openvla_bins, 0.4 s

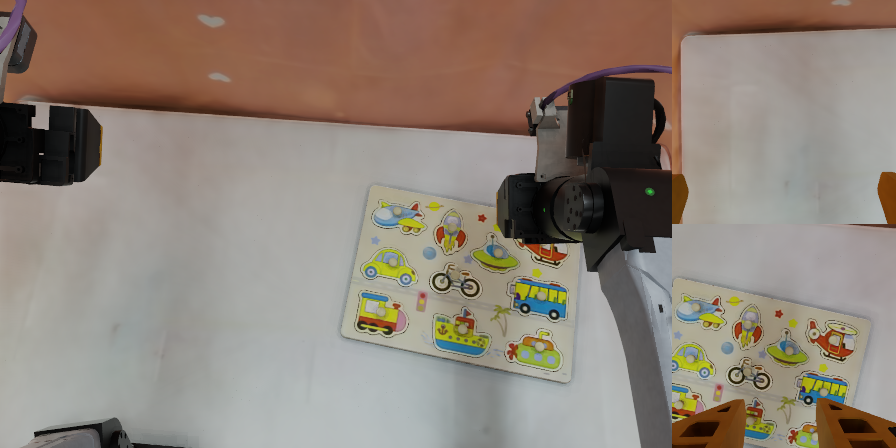R 211 -19 667, -1 -4 100, 100 -2 1, 32. L -278 -78 561, 4 -12 99, 100 9 -3, 93. Camera 813, 0 -37 -93

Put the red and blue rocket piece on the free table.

111 131 170 119 126 120 87 128 128 128 128 128 128 255
